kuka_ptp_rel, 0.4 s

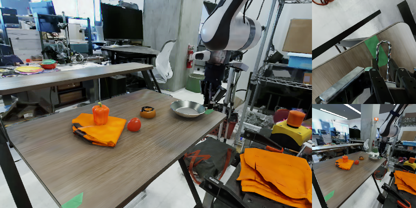R joints -21 35 -3 -116 3 153 -89, 545 -237 34, 1 0 -100, -89 46 -1, 24. Camera 257 421 300, 60 -70 -37, -74 -67 6

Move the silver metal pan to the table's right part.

PTP_REL {A1 -0.19, A2 0.69, A3 0.01, A4 0.51, A5 0.06, A6 0.15, A7 -0.22}
GRIP(0.3)
